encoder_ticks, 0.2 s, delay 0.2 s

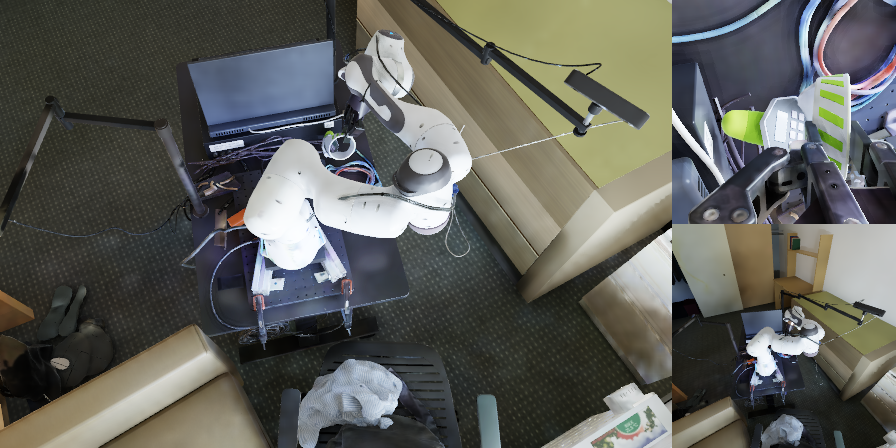R joints 56 78 84 -134 -61 91 -82, 214 307 110, -38 -22 -90, 0 -97 24, 25. Camera 0 -645 1473, 8 44 -90, 98 -19 0
2690,2932,3008,528,1358,3086,1111,25

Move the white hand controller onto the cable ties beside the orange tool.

2624,2922,3052,391,1371,3105,1234,0
